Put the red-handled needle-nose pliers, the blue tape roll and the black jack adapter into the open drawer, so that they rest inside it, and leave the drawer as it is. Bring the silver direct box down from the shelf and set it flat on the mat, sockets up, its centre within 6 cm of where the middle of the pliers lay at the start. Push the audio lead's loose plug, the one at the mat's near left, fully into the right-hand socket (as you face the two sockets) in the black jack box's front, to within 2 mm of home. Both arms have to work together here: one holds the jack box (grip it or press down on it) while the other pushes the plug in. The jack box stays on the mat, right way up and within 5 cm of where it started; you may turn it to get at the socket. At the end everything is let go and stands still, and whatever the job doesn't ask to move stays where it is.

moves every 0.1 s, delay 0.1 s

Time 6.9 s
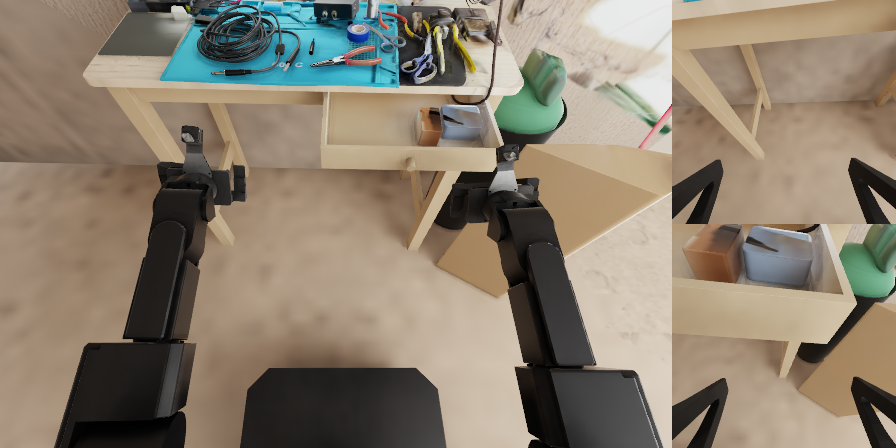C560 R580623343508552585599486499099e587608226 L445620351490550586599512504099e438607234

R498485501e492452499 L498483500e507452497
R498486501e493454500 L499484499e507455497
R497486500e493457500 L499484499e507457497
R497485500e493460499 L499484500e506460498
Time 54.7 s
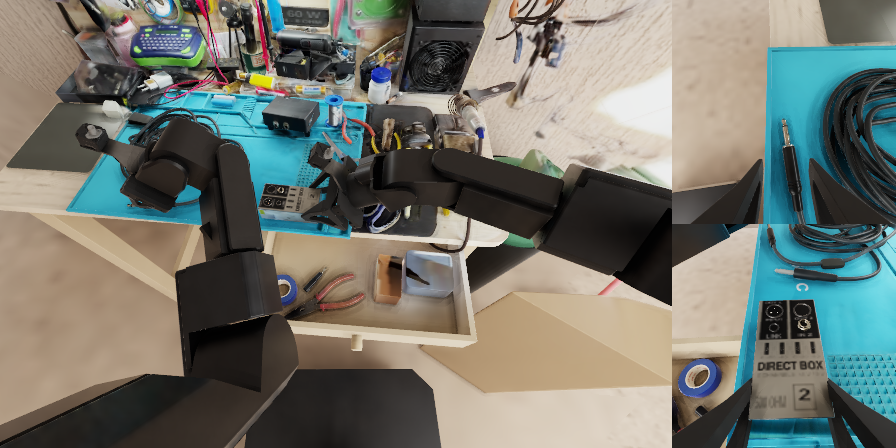C560 R487605321418556513514498599053e596562287 L416601323429570508512501599035e464598255

R499508496497501499490 L498496501
R499506497 L498496501
R499506497 L498496501
R500506497 L498496501
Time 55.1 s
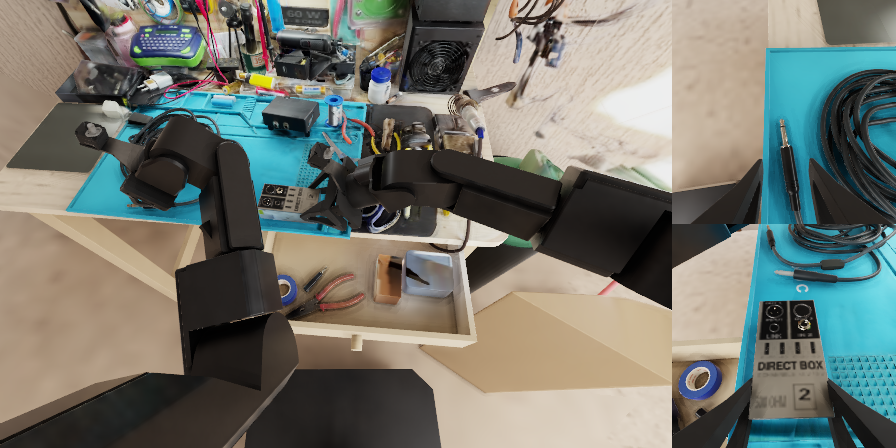C560 R486605321418556512514498599053e595563287 L416601323429570508512501599035e464598256

R501506497 L499496501
R501506497 L499497501
R501506497 L499497500
R501506497 L499498500
R501506497 L499498500
R501506497
R501506497
R501506497
R501506497
R501506497498500499521 L500508501
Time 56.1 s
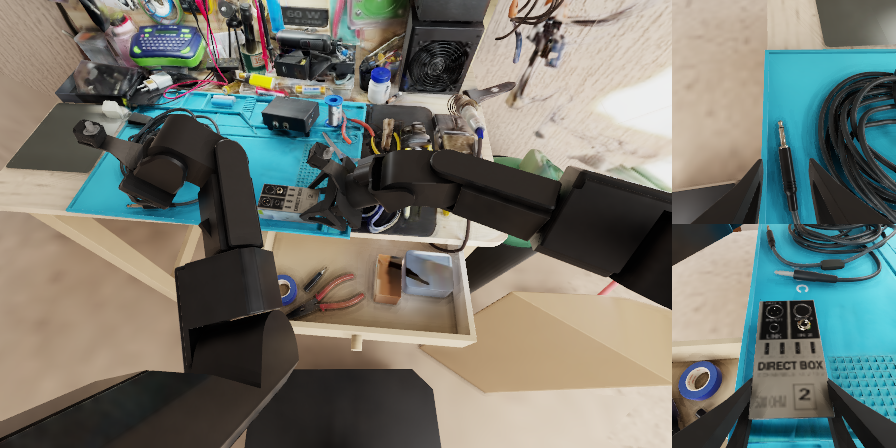C560 R486605321418556512514498599053e595563287 L416601324429570508512500599035e463598256

R501506497498500499521 L500518501
R501506498499500499520 L501525501
L498525500498501502500e498501495
R501487500 L497521497497501502500e500501494
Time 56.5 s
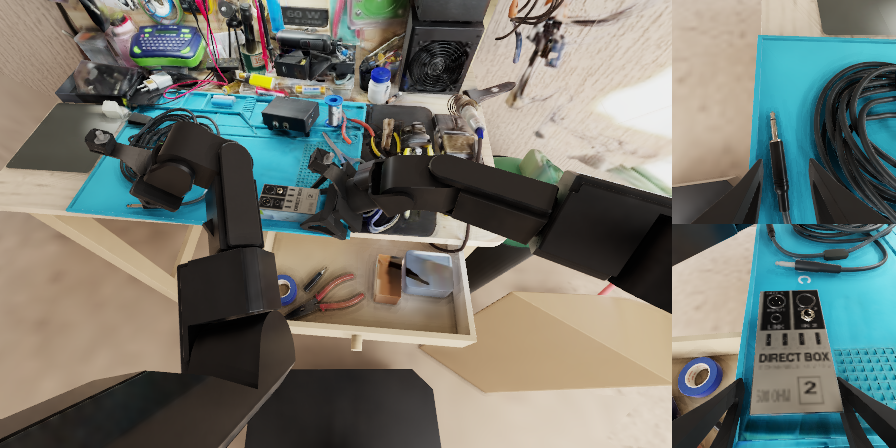C560 R486608321419557512514500599072e595563286 L416606326429570511512497599035e462598256

R503478500 L502518495497500499500
R507461503501501501500 L502511497
R509445506502502502500 L501507497
R511444531503506501500 L502504497
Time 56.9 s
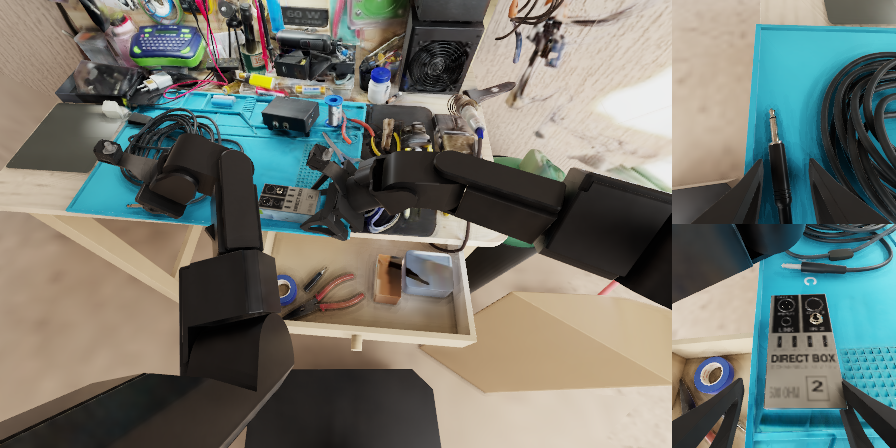C560 R488601320420559511516503599073e597561288 L416610325430571509511498599035e462598255

R509453547503508499500 L501504497
R503471560502508496460 L501504497
R496485566501506494460e472483525 L501504497
R492491569500506493460e463483527 L501503498498500501465
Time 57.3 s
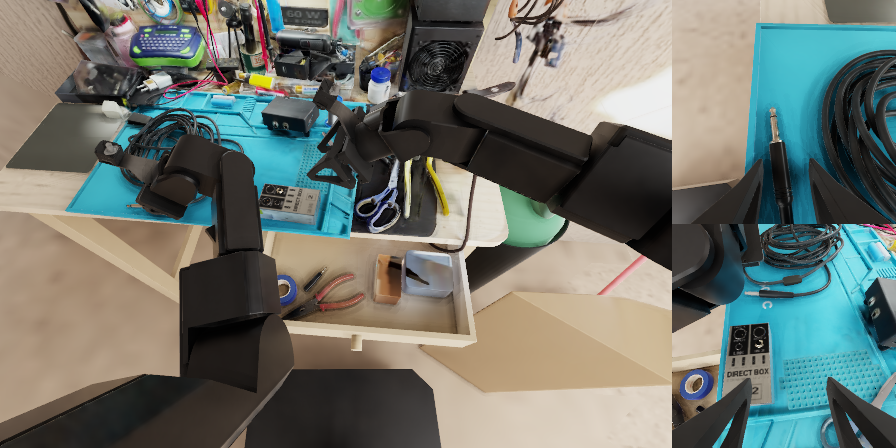C560 R490590338425564517523501597039e593553294 L416611325430571509511499599035e462598255

R493491571499507494461 L500501500499500500465
R497491573499508493477 L501501500499500499479
R499492574499508492494 L500500500499500500489
R499494559499507493500 L500489500500500500489
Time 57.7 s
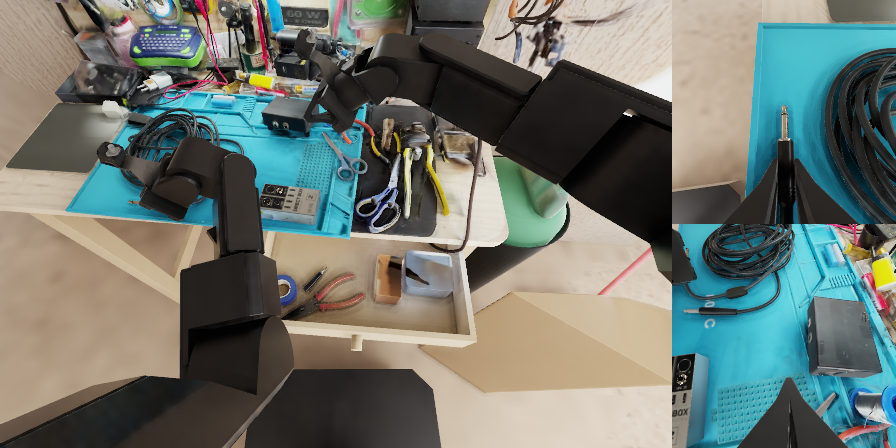C560 R485588363432571520529500596000e578545303 L416611325429570509511499599013e462598255

R501497548499507494500 L501479500500500500489
R505498527499504497500e479486507 L499481500e503497503
R507497516500503498500 L502475501503499499490
R505495506e501498500 L500478503e500497505
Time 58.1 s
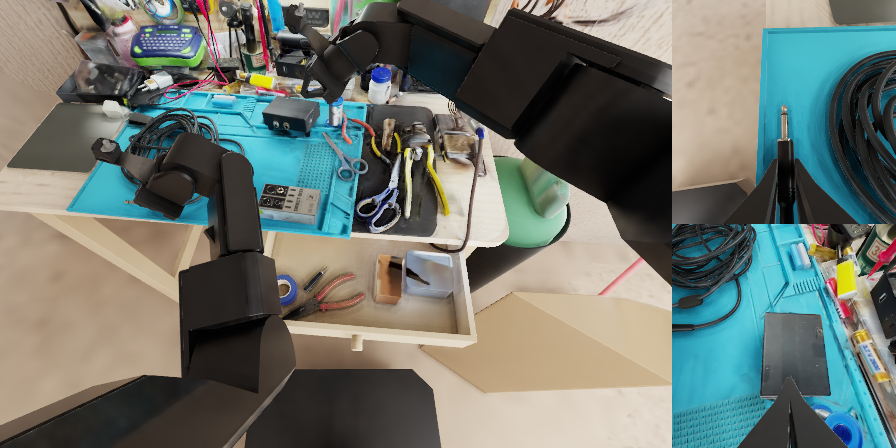C560 R484589373437574521533501594000e566538308 L416608323429571506513505599013e463598255

R504494506 L501471503505498500490
R502493504 L499478502503499501490
R502493504 L500484503505499500490
R502495503 L502492502503500499490
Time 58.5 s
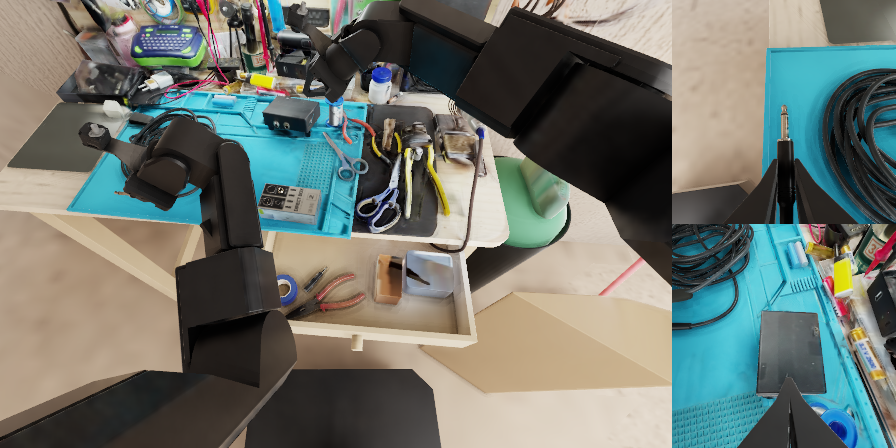C560 R485589374437574522534501594000e566538308 L415602324429570506512503599013e463598256

R501496502 L501493501
R501496502 L501492500
R501496501 L501492500503499500490
R501497501 L502494501
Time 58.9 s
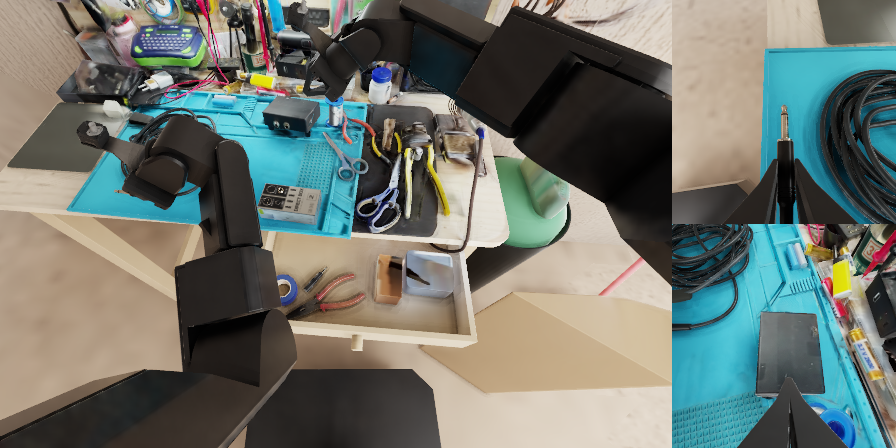C560 R485588374437574522534501594000e566538308 L416601324429570507512502599013e463598256

R500497501 L501496501
R500497500 L500497501
R500498500 L499497500
L500498500
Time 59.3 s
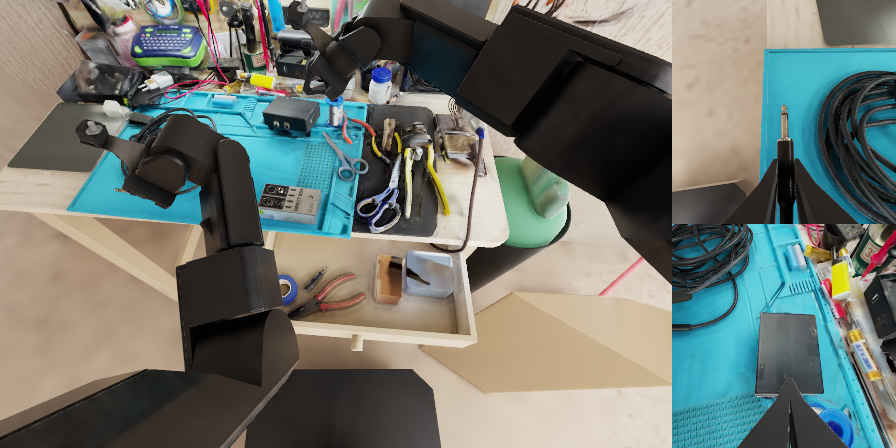C560 R485588374437574523534500594000e566538308 L416601324429570508512501599013e464598256

hold
hold
R497504502 L504496507500508500490
R494510504 L509494514500515500490
R492520507499502499500 L514489520501525502490e489505487
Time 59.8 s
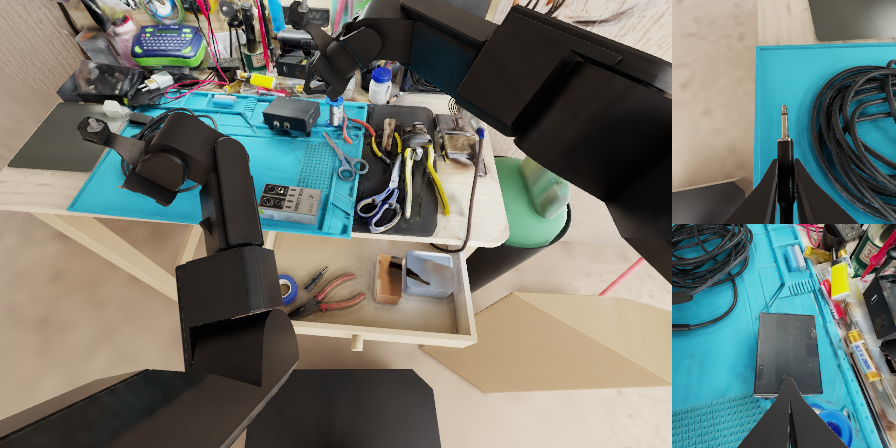C560 R485589376436573523534500594000e564538308 L419599328432572516522499598013e462598255

R486525506 L514490522500532503490e479507482
R492525501 L515489518501533504490
R500522499 L516488519502533505490
R505519496 L519490516502533505490
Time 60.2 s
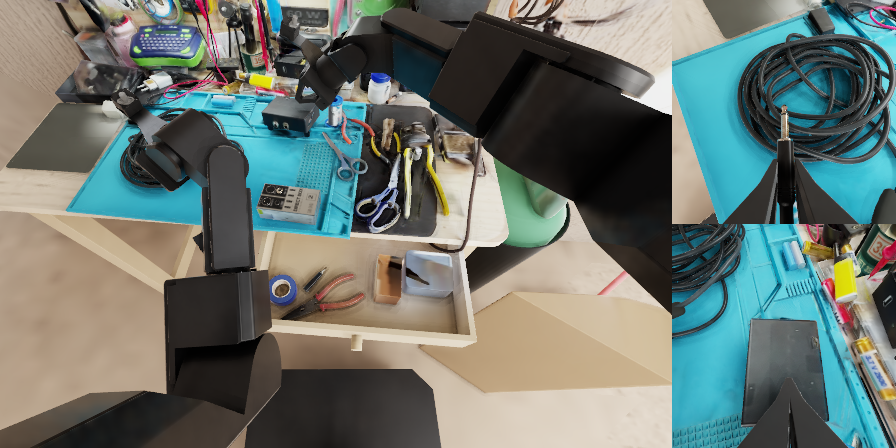C560 R480595377436573524535500594000e557538309 L429597339448571547566498575013e455600251

R506521494 L524494514501533503490
R503522491 L526498510500533503490
R505524490 L527499509500533504490
R505522491 L529502506500533504490
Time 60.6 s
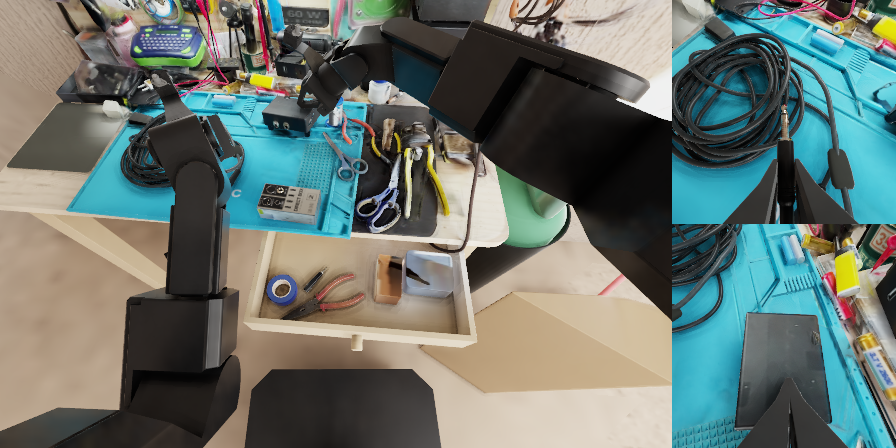C560 R481597377435572525535499594000e557539309 L442595346478570568594497534013e442600247

R506524490 L532504504500534503490
R505524490498500498500 L536507498499534503490
R505523489497500497500 L538510493498533504490
R505523489497500497500 L536520496498526503490
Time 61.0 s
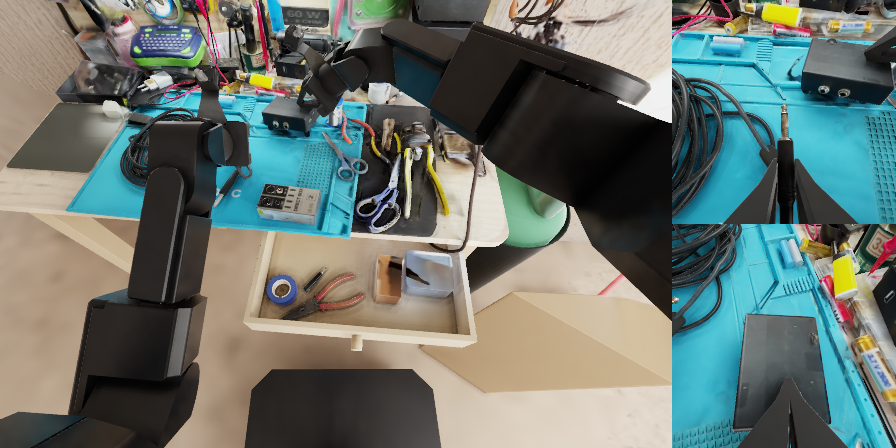C560 R481597377435571526535498594000e557540308 L460596348514568572599498483013e432598247

R505523489497500497500 L530529502497519503490
R505523489497500497500 L517531505495510502490
R505523489496499497500 L503521509496502502490
R505523489496499497500 L496512506497500502490
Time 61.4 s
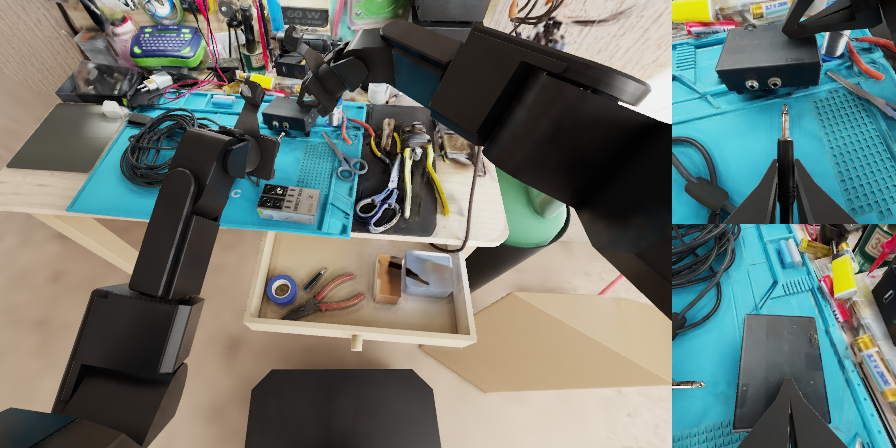C560 R481598377435571526535498594000e558540308 L469602350525569568594499467013e429597248

R506523491497500497500 L497510501497500502490
R507523491497501497500 L497510498497500502490
R506523491497500497500 L499509498
R506523490496500497500 L498509498
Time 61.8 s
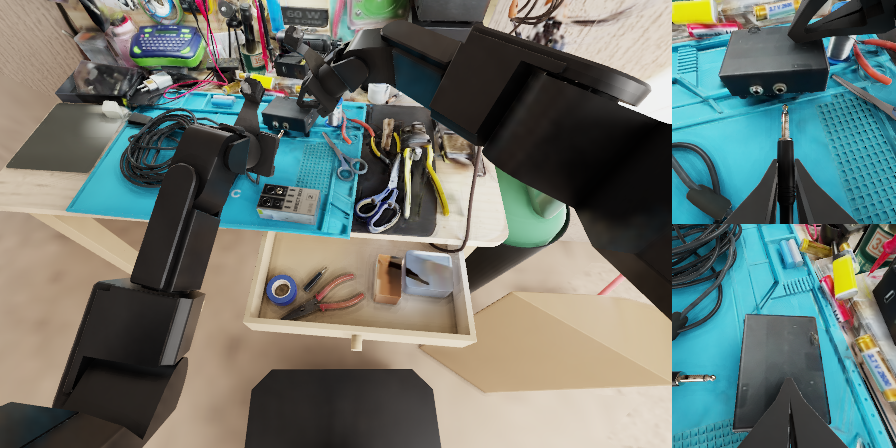C560 R481598377434571526535498594000e558540308 L469602351524569568594499467013e429596250

R506523491496500497500 L498509498
R506523491496500497500 L497507499
R507523491496501496500 L497505499
R508523492497501496500 L497503499
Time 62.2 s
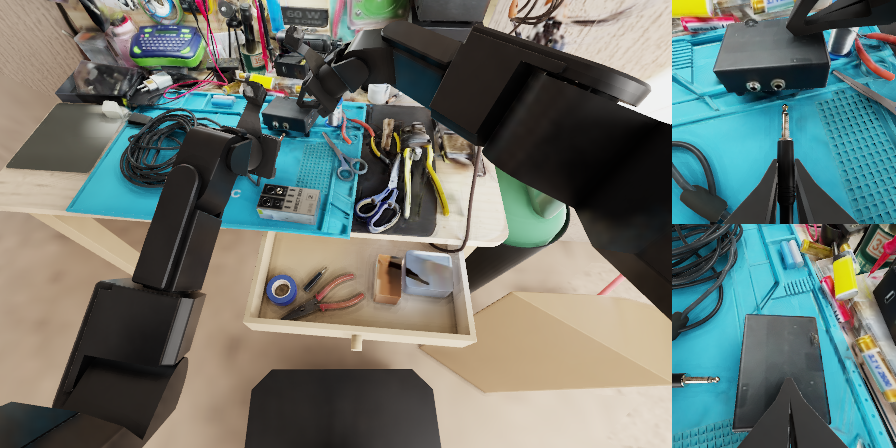C560 R481598377434570526535498594000e558540308 L469604350524570567594499467013e429596250

R505523490497500497500 L497501499
R506523490496500497500
R506523490496500497500
R506523491497500497500
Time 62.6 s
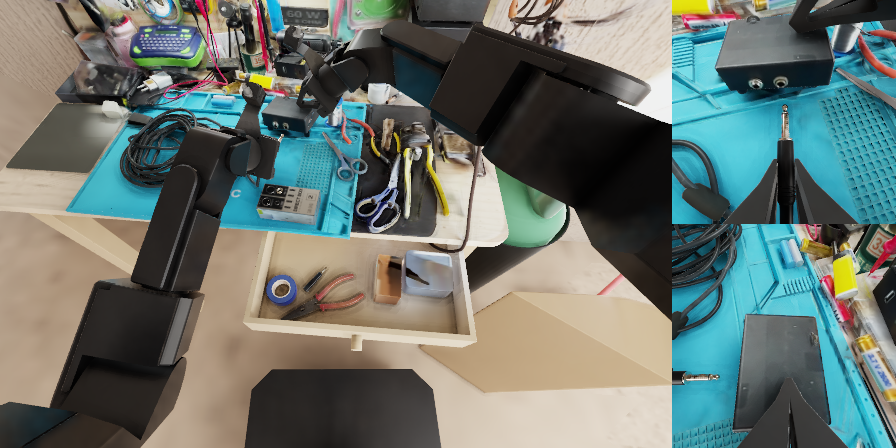C560 R481598377434571526535498594000e557540308 L469604350524570567594500467013e428596250

R506523491497501497500
R506523491497501497500 L499500502
R506523489496500497500 L499500505
R506523489496500497500 L500501508498500501490
R506523490496500497500 L501499511
R506523490496500497500 L503497511
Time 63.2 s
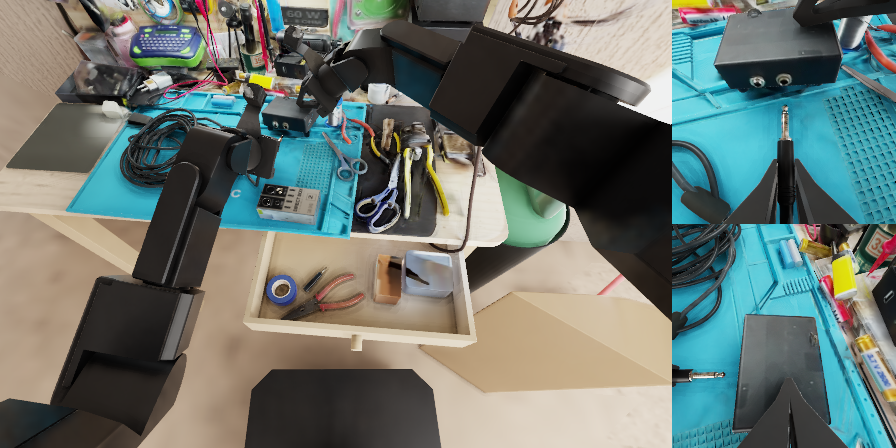C560 R480598377434571527535498593000e557540308 L468605353523572565594500467013e428596251

R506523490496500497500 L504498507
R506523490496500497500 L505499503
R506523491496500497500 L505498502
R506523491496500497500 L504497502
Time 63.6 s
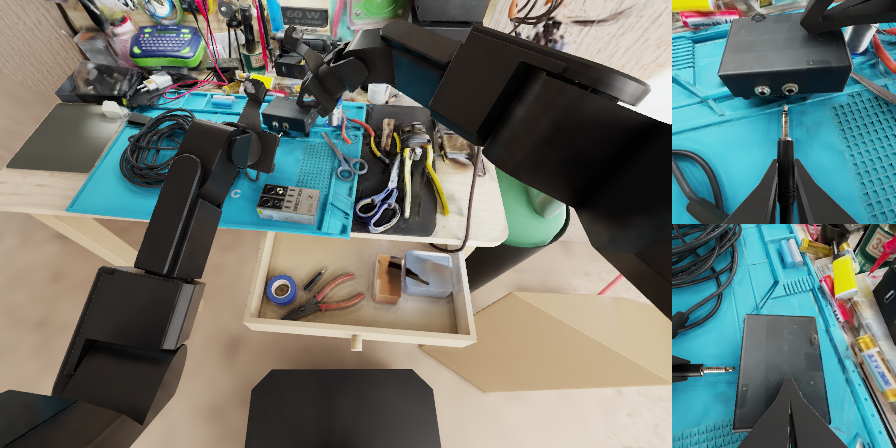C560 R480598377434571526535498594000e557540308 L468606354522573565594501467013e428595253

R507523491496501497500 L504497502
R508523491497501496500 L505497501
R506523490497500497500 L505497501
R506523490496500497500 L503497501
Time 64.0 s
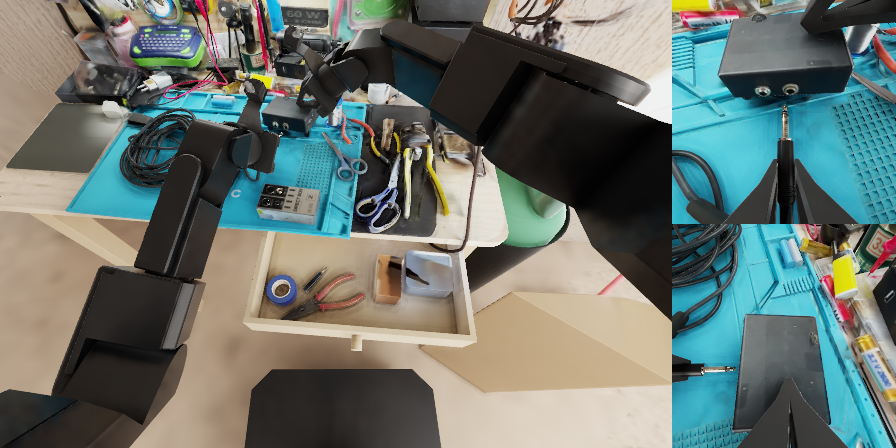C560 R480598377434571526535498594000e557540308 L468606354522573565594501467013e428595253

R506523490496500497500 L503497501
R506523491496500497500 L503497501
R506523491496500497500 L503498500
R507523491496501496500 L502499500
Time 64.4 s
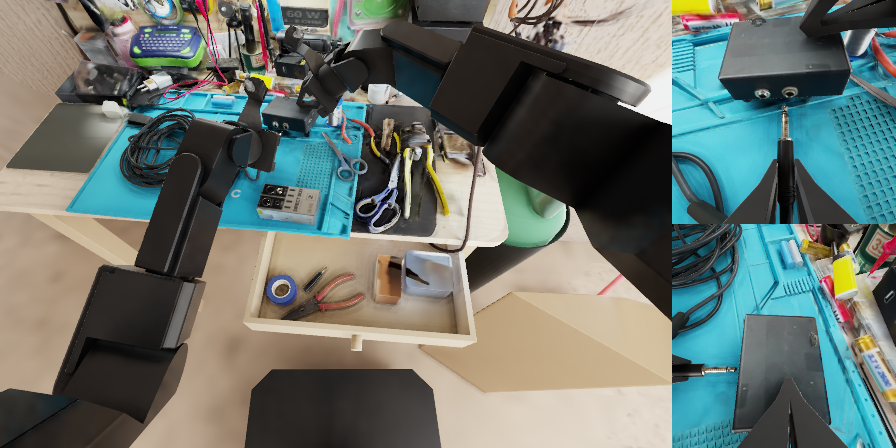C560 R481598377434570526535498594000e558540308 L468605354523572565594500467013e429595254

R508523491496501496500
R505523490496500497500
R506523490497500497500
R506523491497500497500
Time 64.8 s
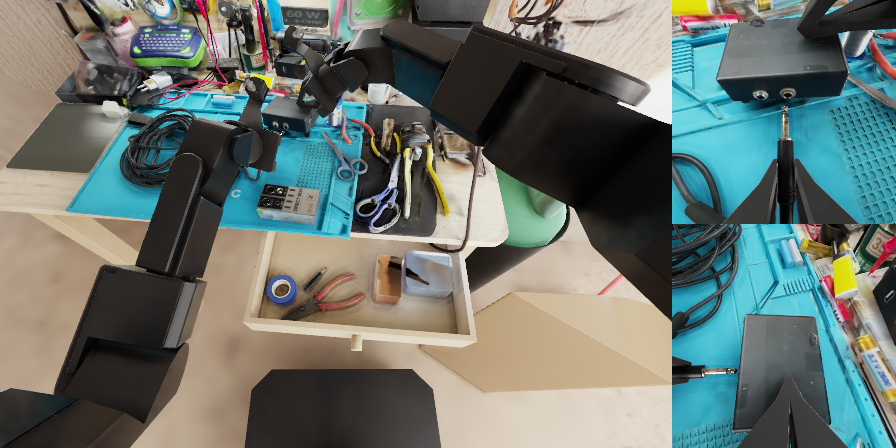C560 R481598377434571526535498594000e557540308 L469605354523572565594500467013e429595254

R506523490496500497500 L501499500
R506523490496500497500 L502499501
R506523491497500497500 L503498502
R506523491497500497500 L503498502
R506523490496500497500 L502498501
R506523490496501497500
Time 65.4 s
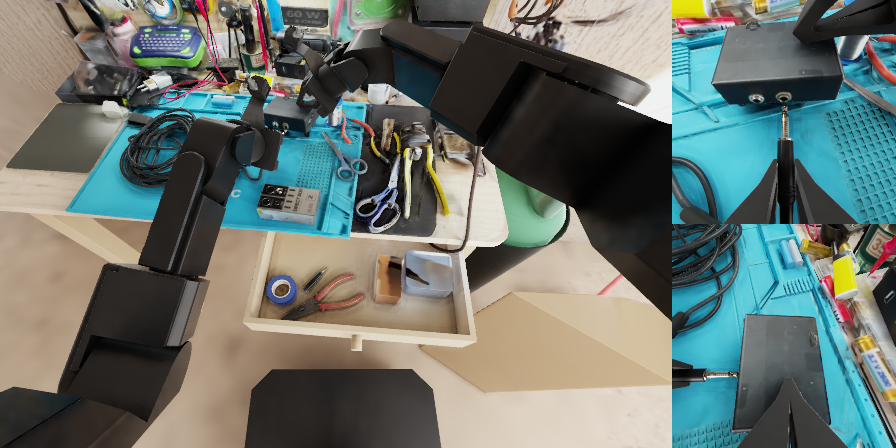C560 R480598377434571526535498594000e557540308 L470605355523572565594500466013e430595254

R506523491496501497500
R506523490496500497500
R506523490496500497500
R506523490496500497500
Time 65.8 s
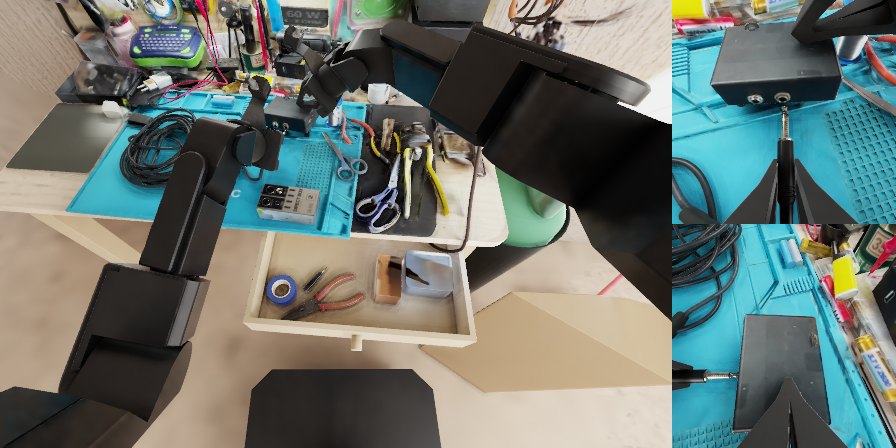C560 R480598377434571526535498594000e557540308 L470605355523572565594500466013e430595254

R506523491496500497500
R506523491496501497500
R507523491496501497500
R506523490496500497500
R506523490496500497500
R506523490497500497500
R506523490497500497500
R506523490496500497500
R506523490496500497500
R506523491497501497500
R506523490497500497500 L500499503
R506523489496500497500 L501499506
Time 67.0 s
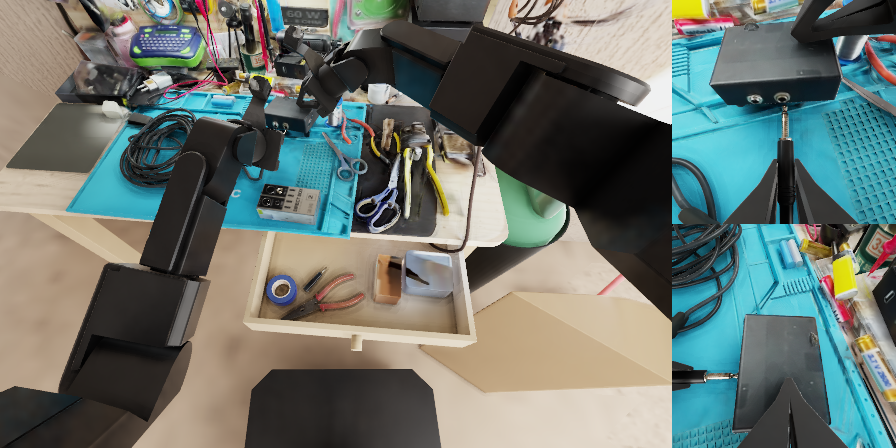C560 R480598377434571527535498593000e557540308 L470605355523572565594500466013e430595255

R506523490496500497500 L501500508
R506523490496500497500 L502501507
R506523490496500497500 L502500506
R506523490496500497500 L502500506
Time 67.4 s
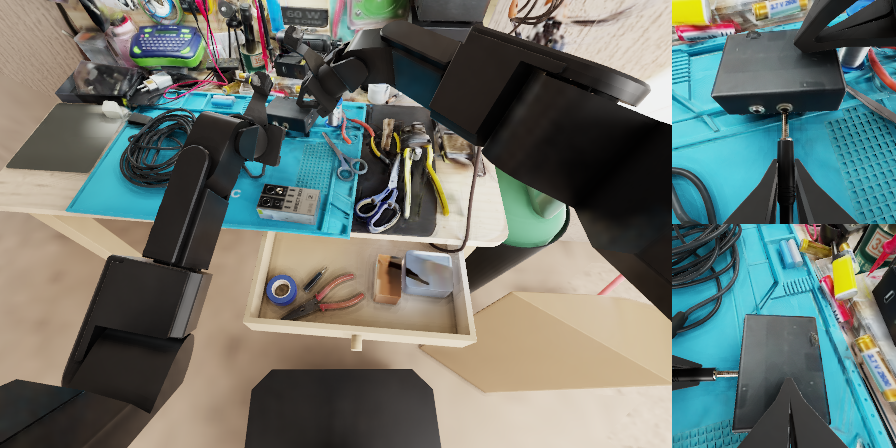C560 R480598377434571526535498594000e557540308 L470605357523572565594500467013e430594257

R506523491496500497500 L502499508
R506523491496500497500 L502499507
R507523491497501496500 L502499507
R508523491497501496500 L502499508
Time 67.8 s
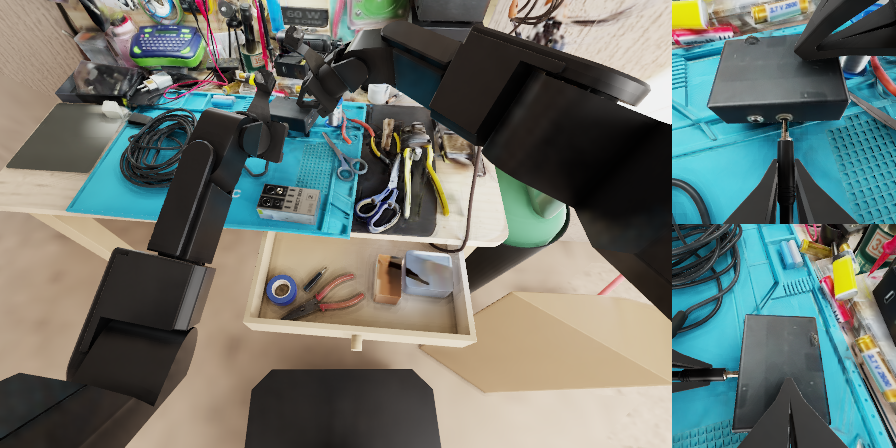C560 R480598377434570527536498593000e557540308 L471605360523572565594500467013e431593259

R506523489496499497500 L502499508
R506523489496500497500 L502499507
R506523490496500497500 L502499507
R506523489496500497500 L502499507
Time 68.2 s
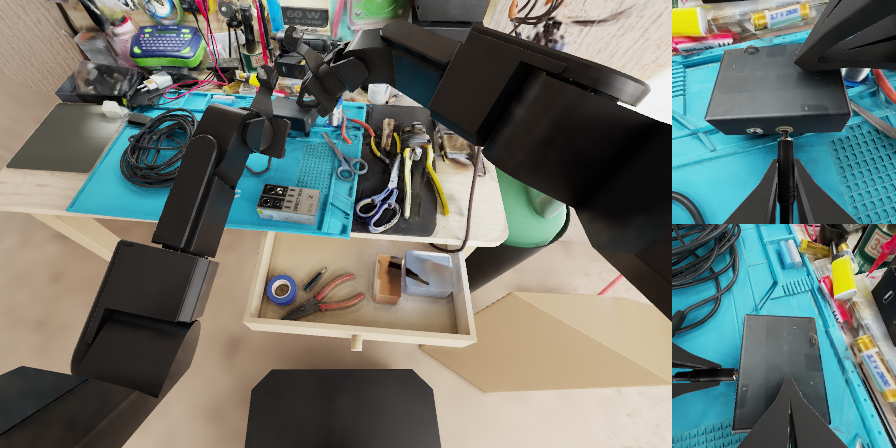C560 R480598377435571527536498593000e557540308 L472605362523572565594500467013e432593261

R506523490496500497500 L502499507
R506523490496500497500 L500500500
R506523489496500497500
R505523489496500497500
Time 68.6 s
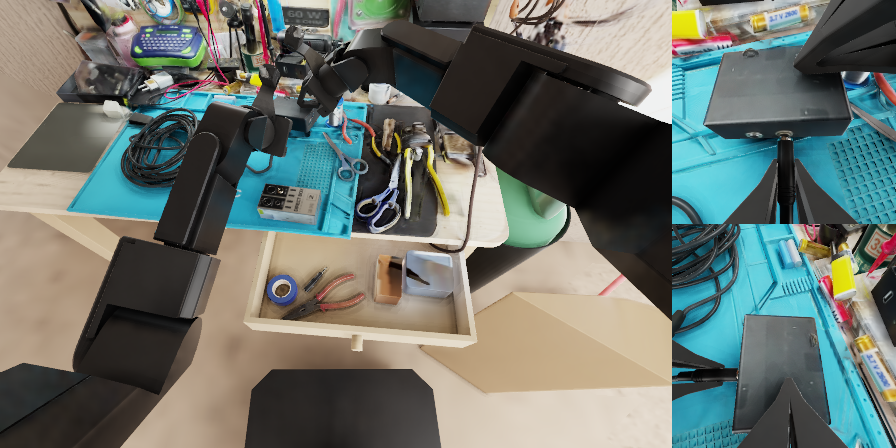C560 R481598378435571527536498593000e558540308 L473605362523573565594500466013e432592261

R505523489496500497500
R505523489496500497500 L500500500500500500525
R505523489496500497500 L499500500500500500525
R505523489496500497500 L499500500500500500520
R505523489496500497500
